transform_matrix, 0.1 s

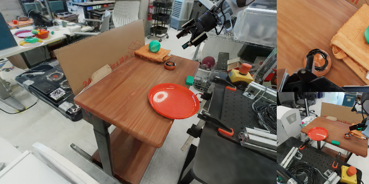R 568 -147 123, 61 37 -70, 65 -74 17, 87. Camera 381 510 347, 39 -66 -64, -83 -56 6
matrix: 0.456 0.648 0.611 0.568 0.560 -0.742 0.369 -0.147 0.692 0.174 -0.701 0.123; gripper: 0.087

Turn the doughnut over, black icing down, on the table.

matrix: 0.452 0.529 0.718 0.526 0.322 -0.848 0.421 -0.138 0.832 0.041 -0.554 0.095
